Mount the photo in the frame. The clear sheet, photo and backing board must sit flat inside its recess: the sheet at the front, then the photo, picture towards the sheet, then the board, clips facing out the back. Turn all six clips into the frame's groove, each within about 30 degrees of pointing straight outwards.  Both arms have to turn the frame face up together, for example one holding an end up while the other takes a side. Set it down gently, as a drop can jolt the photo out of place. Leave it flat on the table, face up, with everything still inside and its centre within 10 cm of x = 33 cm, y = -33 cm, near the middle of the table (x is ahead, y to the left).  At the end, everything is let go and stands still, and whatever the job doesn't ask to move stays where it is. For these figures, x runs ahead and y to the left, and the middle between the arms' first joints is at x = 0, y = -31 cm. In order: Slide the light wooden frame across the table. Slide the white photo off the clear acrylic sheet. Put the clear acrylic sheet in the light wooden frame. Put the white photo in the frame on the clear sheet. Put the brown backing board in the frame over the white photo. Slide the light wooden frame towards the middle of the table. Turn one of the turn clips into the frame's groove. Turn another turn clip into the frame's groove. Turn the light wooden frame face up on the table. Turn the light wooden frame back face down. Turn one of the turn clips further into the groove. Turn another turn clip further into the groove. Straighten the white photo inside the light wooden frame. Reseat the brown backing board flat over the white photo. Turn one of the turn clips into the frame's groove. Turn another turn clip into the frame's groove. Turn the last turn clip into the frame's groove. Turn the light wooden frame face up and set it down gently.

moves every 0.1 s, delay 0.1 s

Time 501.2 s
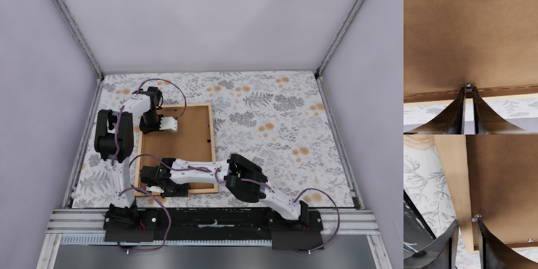C561 R480738318504600505503495600024 L436738387494600498495498400007

R495500492495499503490 L508501502501500495493
R498500494496498501490 L508501502501500495493
R499500495497498501490 L508501502501500495493
R500500496497498501490 L508501502501500495493
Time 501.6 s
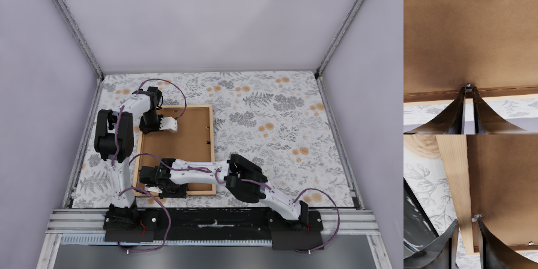C561 R479738317501600503504496600024 L436738387494600498495498400007

R500500497498498500490 L508501502501500495493
R501500497498498500490 L508501502501500495493
R501500497498498500490 L508501502501500495493
R501500497498498500490 L508501503501500495493
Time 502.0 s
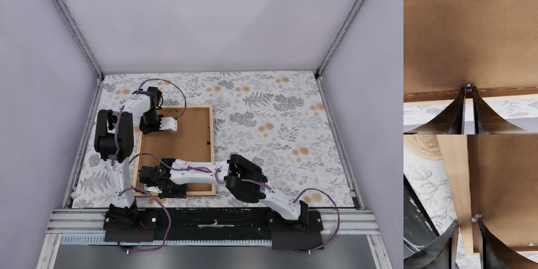C561 R479738316501600503505497600024 L436738387494600498495498400007

R501500497498498500490 L508501502501500495493
R501500498498498500490 L508501502501500495493
R501500498498498500490 L508501503502500495493
R502500498498498500490 L508501503501500495493
R502500498498498500490 L508501502501500495493
R501500498498498500514 L505500501501500495514
R501500498498498500511 L502500499502500495507
R501494498498498499511 L502494499502500495506
R501488503501497499500 L503488502502500495500
R502477505502496499500 L503476501501500496500
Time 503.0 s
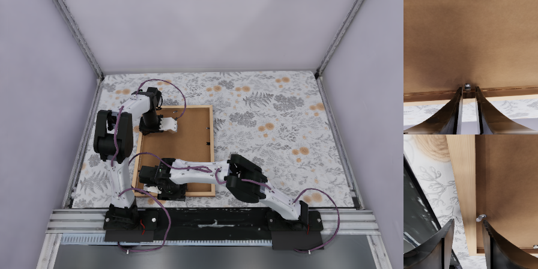C561 R477737314498600497507503600036 L435738386495600498495498400014

R508466508505496496500 L504464501501501496500
R514468513507495494500 L504465503502501496500
R518473519510495493500 L502467503503500498500
R524483528511511490500 L513466514505496495500
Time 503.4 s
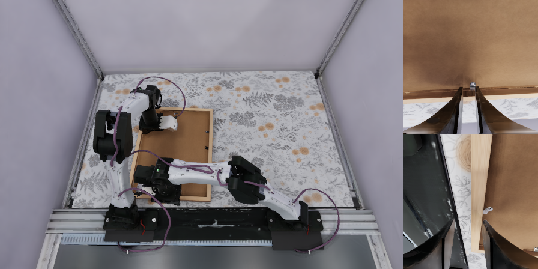C561 R473733308493599489508511599036 L437736387499600498495498400014

R522485533512525490500 L525463524506492492500
R521485537512539490494 L540462538508487488500
R523487542512547488494 L550471542508484485500
R526490543513536488493 L539482522503487489500
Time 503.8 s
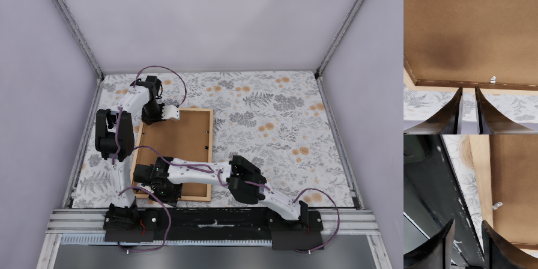C561 R471731307491599487534515593030 L445729399508599508502508400014

R526491543514523488500 L523487505499490493500
R526492539515510489500 L508485496498493497500
R526492536516504489500 L502481497500494498500
R526492536516500490500 L501481499501495499500
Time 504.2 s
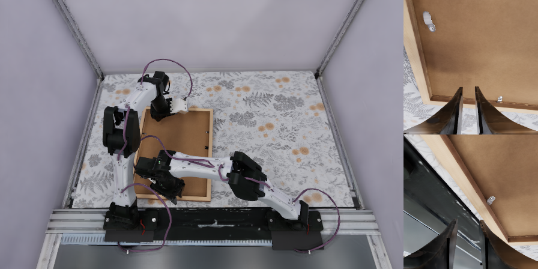C561 R472731309491599487554516583028 L451730400513599507507506400014

R526492536516499490500 L500482499501496499500
R525492535516498490500 L500483500501497500500
R522492533515498491500 L500485500
R518493529514498493500 L500489499
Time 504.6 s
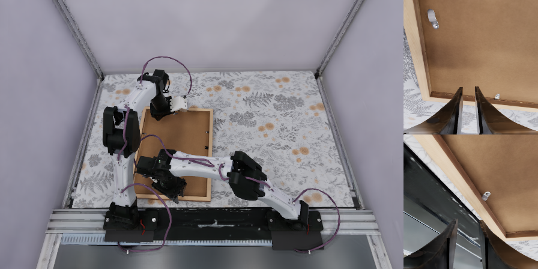C561 R475729312496599490555511583028 L451728400513599506511505401014

R514496523513498494500 L499493499
R510498516511498496500 L500494500
R506498513510499498500 L500494501
R502498509508500499500 L500494502
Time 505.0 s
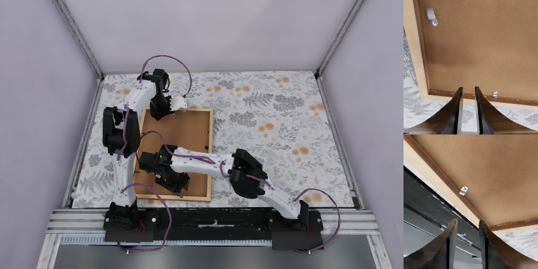C561 R478729316500600495554504584028 L451727400513599506511504401014

R501497506506500500500 L500496502
R500497503503500500500 L499498501
R499497500 L499501501
R499498498 L499502501
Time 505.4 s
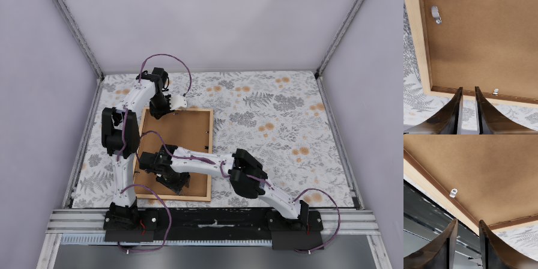C561 R478729318501600500554499584028 L451726400513599507511506401014

R499498497 L500502501
R499499497 L500502501
R499500497 L500502501
R499501497 L499502500
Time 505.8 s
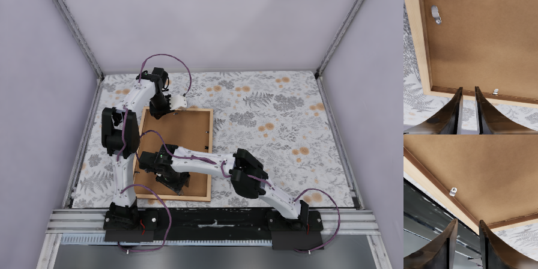C561 R478728318501600501554499584028 L451726400513599507511506401014

R499501498 L499502500
R500502498 L499502500
R500501499 L499502500
R500501499 L499502500
L499502500
L500502500
hold
R498502500500512501500
R495503501499524502500
R493503502499535503500
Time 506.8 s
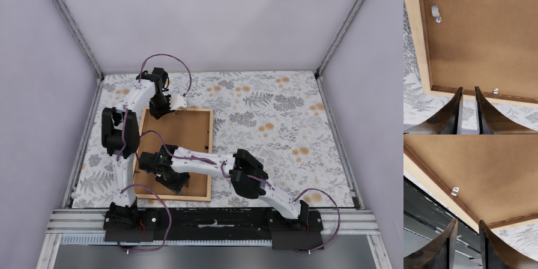C561 R478729317501600500558499581028 L451725400513599507511506401014

R491503504499541505500
R490502506500544506495
R488499508500546507495
R486497509501547507495
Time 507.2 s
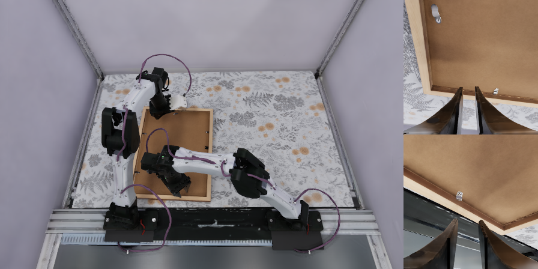C561 R477730316499600499586501551023 L451725400513599507511506401014

R484498509500547507500
R487499508500535506500
R490499508501523505500
R493499508501513504500
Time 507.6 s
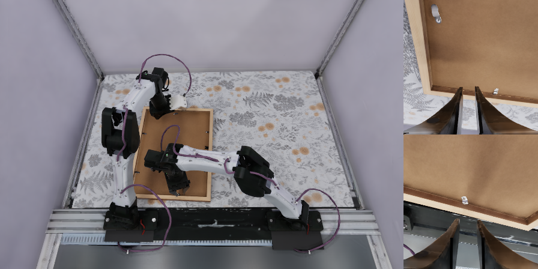C561 R475730316497600499597503525022 L451725400513599507511506401014

R495498508501508503500
R497507508501506502500
R498517507501504502500
R499516506501503502500
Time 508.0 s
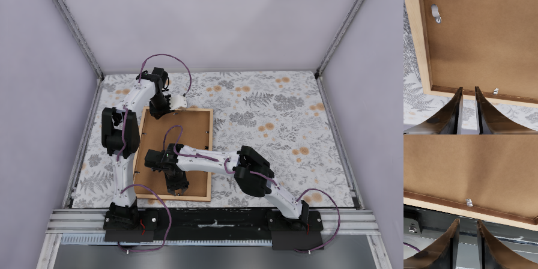C561 R474732316495600500598505519022 L451725400513599507511506401014

R498511506
R496506504501501502500
R495507502
R497511501
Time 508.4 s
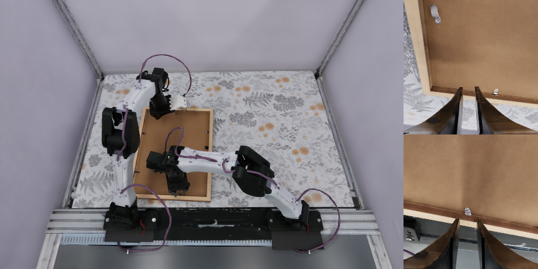C561 R474734316495600500598505519022 L451726400513599507511506401014

R499516502
R500514502
R500514502
R500514502
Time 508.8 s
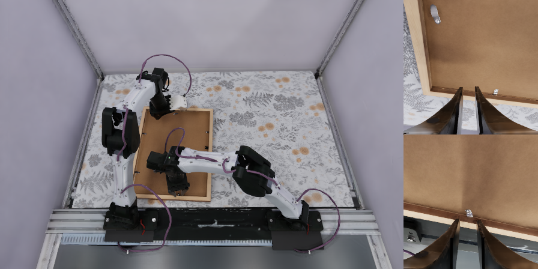C561 R474735316493600500598506518022 L451726400513599507511506401014

R500514502
R500514502
R500514502
R500514502
R500513502
R500513502
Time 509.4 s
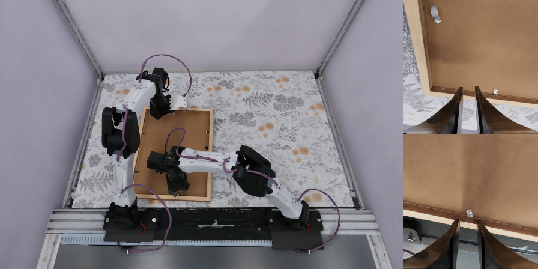C561 R474735316493600500598507518022 L451726400513599507511506401014

R500513502
R500513502
R500513502
R501513502
R501502504501503499500
R502491506501505499500
R502491508501505499500
R503491510501504499500
R501491510
R501491508
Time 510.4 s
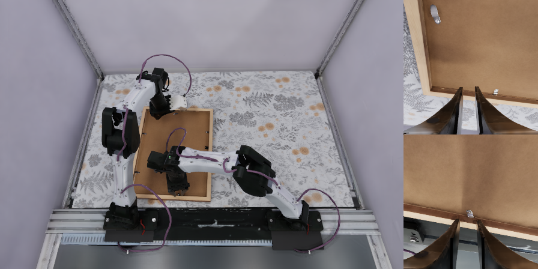C561 R474735317493600500599507515022 L451726400513599507511506401014

R501491507
R500492506
R500498505
R500505504
R500506504
R500505504
R502505504
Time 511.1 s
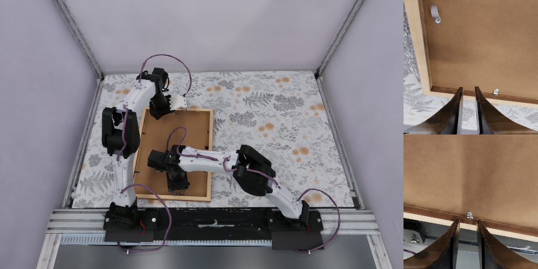C561 R474735317492600500599508515022 L451726400513599507511506401014

R503505503
R503507501
R503509498
R503511498
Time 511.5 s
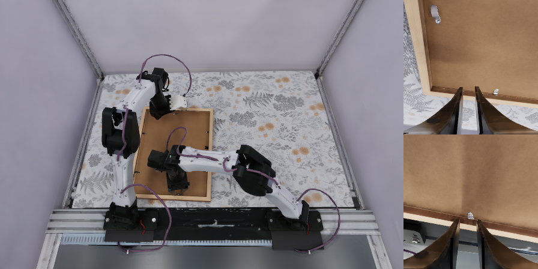C561 R473735317492600501599508514022 L451726400513599507511506401014

R503512498
R503510498
R502507498
R501506498
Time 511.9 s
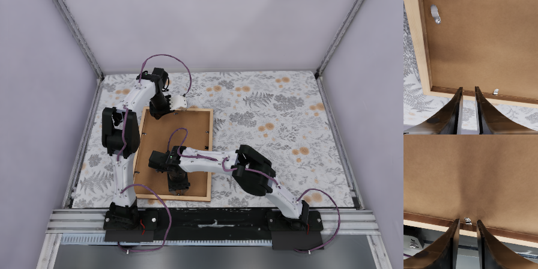C561 R474737318492600501599507513022 L451726400513599507511506401014

R501505498
R501505498
R501505498
R501505498
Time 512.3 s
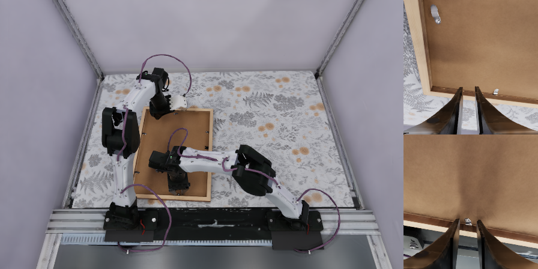C561 R474737318492600501599507513022 L451726400513599507511506401014

R501504498
R501505498
R501504498
R501504498
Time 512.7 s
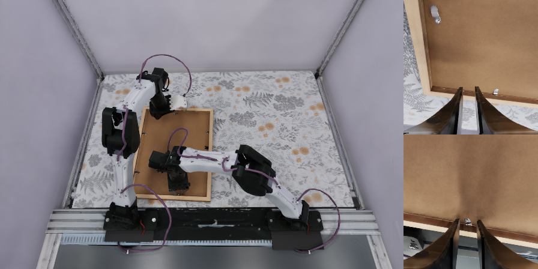C561 R474737318493600501599507513022 L451726400513599507511506401014

R501504498
R501504498
R501504498
R501504498
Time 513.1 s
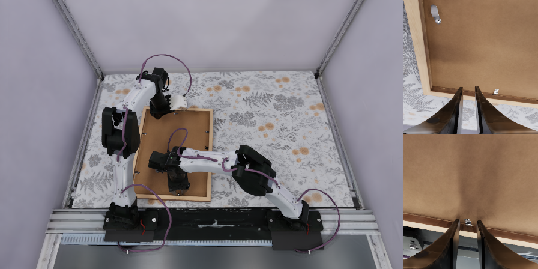C561 R474737318493600502599507513022 L451726400513599507511506401014

R501504498
R501504498
R501504498
R501503498
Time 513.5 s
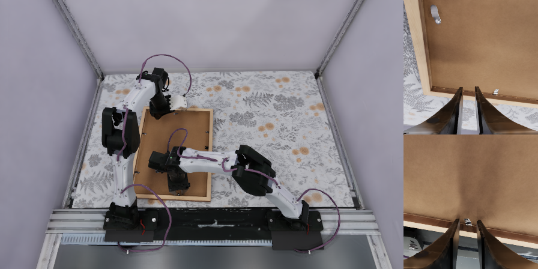C561 R474737318493600502599507514022 L451726400513599507511506401014

R501503498
R501503498
R501503498
R501503498499500499488
R501504498499500499488
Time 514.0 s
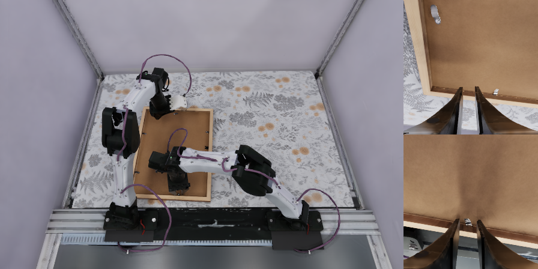C561 R474737318493600502599507514019 L451726400513599507511506401014

R500504498499500499481
R500504499499500499489
R501504498499500499492
R502504498499500499494
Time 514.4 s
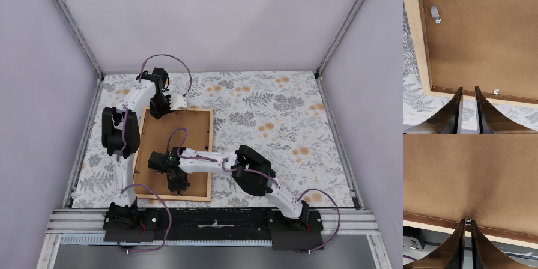C561 R474737318492600502599507514007 L451726400513599507511506401014

R502504498498510499494
R503504498497519499494
R503505498496529499494
R504505498496534500494
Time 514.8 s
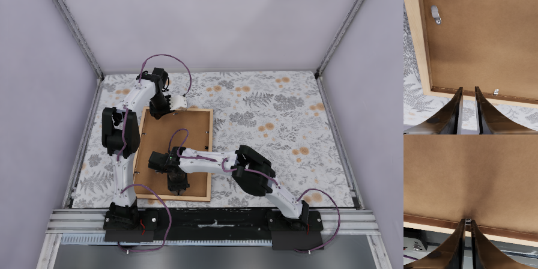C561 R474737317493600502600507499007 L451726400513599507511506401014

R503505499496527500494
R503505499496518500494
R502505499497510500494
R503505499497507500494
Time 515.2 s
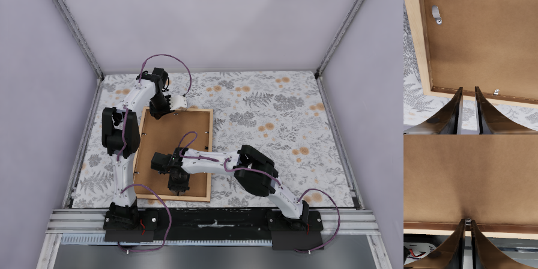C561 R474737317494600503598507484007 L451726400513599507511506401014

R503505499498505500494
R503505499498504500494
R503504500498503500494
R503505500498502500494
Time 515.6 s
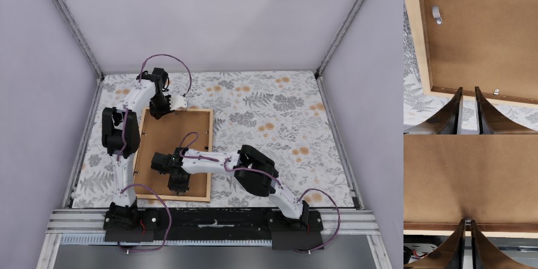C561 R474737317494600503598507481007 L451726400513599507511506401014

R503505499498502500494
R503504500498502500494
R503504500498502500494
R503504500498502500494
R503504499498502500494
R503504500498502500494
R503504500498502500494
R501503499498502500514
R500502499498502500509
R500493499498502500508
R502486499
